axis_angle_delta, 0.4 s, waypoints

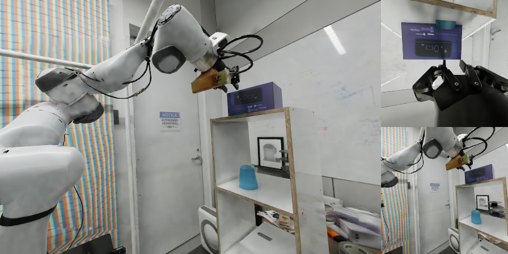R 623 -82 418, 90 21 -37, -22 97 -1, 47. Camera 153 -453 247, 56 83 4, 83 -56 -7

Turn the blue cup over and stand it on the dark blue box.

position: -9.5 -1.2 -4.4; rotation: 0.10 0.25 0.96 3.7; gripper: 8.8
